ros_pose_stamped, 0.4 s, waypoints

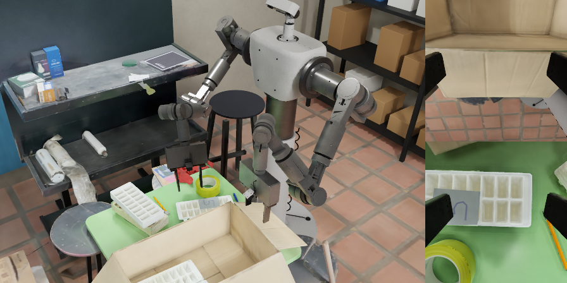R 526 54 132, 15 41 -90, 94 -34 0, 87. L 472 419 251, -1 0 -100, -3 -100 0, 94. Camera 1255 1299 1341, -46 -68 -56, -83 56 0
right_pose: {position: {x: 0.5260, y: 0.0543, z: 0.1324}, orientation: {x: -0.797, y: -0.561, z: -0.184, w: 0.129}}
right_gripper: {position: 0.0868}
left_pose: {position: {x: 0.4723, y: 0.4186, z: 0.2509}, orientation: {x: -1.000, y: 0.016, z: 0.004, w: 0.002}}
left_gripper: {position: 0.0940}

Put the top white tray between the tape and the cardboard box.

right_pose: {position: {x: 0.5252, y: 0.0530, z: 0.1425}, orientation: {x: -0.796, y: -0.562, z: -0.184, w: 0.130}}
right_gripper: {position: 0.0940}
left_pose: {position: {x: 0.4723, y: 0.4186, z: 0.2509}, orientation: {x: -1.000, y: 0.016, z: 0.005, w: 0.002}}
